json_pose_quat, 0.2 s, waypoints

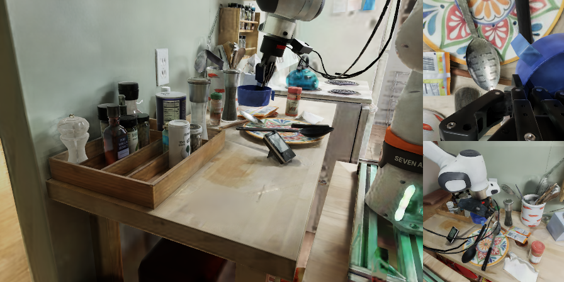R 412 -251 144, 20 8 -98, 2 100 9, 6. Camera 109 654 312, 43 -83 -35, -88 -47 3
{"arm": {"position": [0.412, -0.251, 0.144], "rotation": [0.099, 0.016, 0.994, 0.044], "gripper": 0.006}}

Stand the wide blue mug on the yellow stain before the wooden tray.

{"arm": {"position": [0.394, -0.158, 0.154], "rotation": [0.103, -0.053, 0.992, 0.045], "gripper": 0.000}}
